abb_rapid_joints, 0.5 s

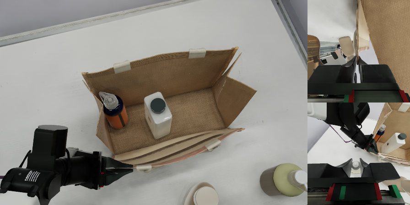R joints 86 103 80 -19 60 35, 165 126 211, 89 31 -34, 35 -94 3, 27. L joints -21 93 57 -31 42 -96, 263 51 131, 1 -73 -68, 91 -28 30, 4. Camera 163 4 818, 33 -8 -94, -25 -97 -1
T_ROB_R: MoveAbsJ [86.5,102.6,80.0,-18.9,60.5,35.2], vmax, fine, tool0;
T_ROB_R: g_MoveTo 27.3;
T_ROB_L: MoveAbsJ [-21.3,93.4,56.6,-31.4,42.1,-95.7], vmax, fine, tool0;
T_ROB_L: g_MoveTo 4.2;

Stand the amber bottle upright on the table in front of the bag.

T_ROB_R: MoveAbsJ [87.3,103.3,75.1,-9.9,62.3,33.2], vmax, fine, tool0;
T_ROB_R: g_MoveTo 0.0;
T_ROB_L: MoveAbsJ [-21.0,95.7,56.1,-30.6,38.3,-97.0], vmax, fine, tool0;
T_ROB_L: g_MoveTo 0.6;
